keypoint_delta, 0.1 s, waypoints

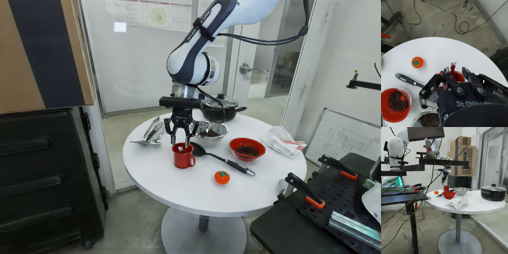R -30 371 600, -5 95 -31, -98 1 20, 41. Camera 506, 1 45 89, 100 -3 0

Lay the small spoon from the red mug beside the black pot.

R503518493503501502493499502
